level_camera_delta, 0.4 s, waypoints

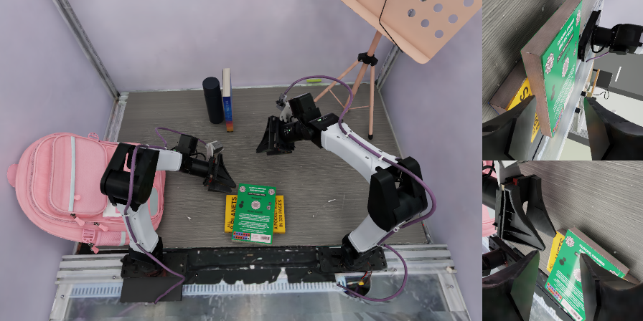R 47 787 501, -68 68 28, 74 64 21, 42. L -69 893 426, 92 37 -11, 37 -93 -3, 45. Camera 964, -3 86 51, 100 4 0

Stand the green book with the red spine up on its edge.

R526527459465494533501 L501491505499500496499
